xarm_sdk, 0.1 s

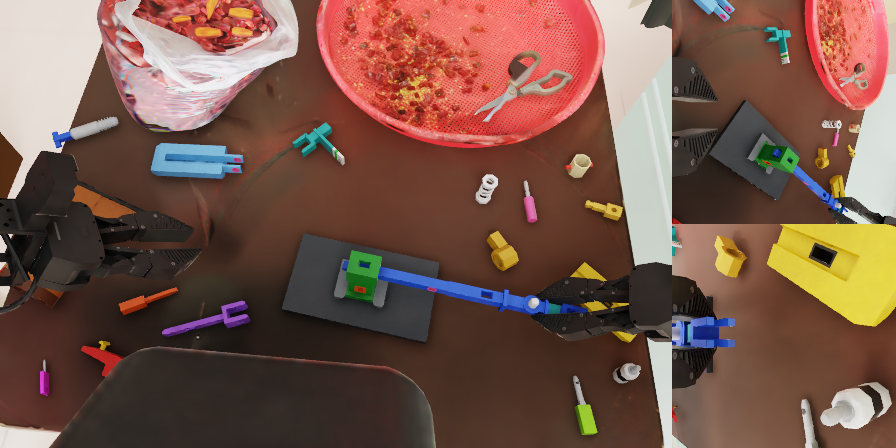R 340 -311 76, 10 70 -71, -99 15 0, 22. L 349 170 179, 37 -64 -67, -86 -50 0, 26. Camera 73 -45 819, 45 4 -89, 9 -100 0
right.set_servo_cartesian([339.6, -311.5, 75.6, 179.6, 45.2, -98.7])
right.set_gripper_position(174)
left.set_servo_cartesian([349.4, 170.5, 178.9, 179.8, -48.2, -59.7])
left.set_gripper_position(207)

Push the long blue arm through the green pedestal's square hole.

right.set_servo_cartesian([341.9, -305.5, 77.4, 180.1, 45.1, -98.2])
right.set_gripper_position(80)
left.set_servo_cartesian([349.6, 170.4, 179.2, 179.9, -48.1, -59.7])
left.set_gripper_position(213)
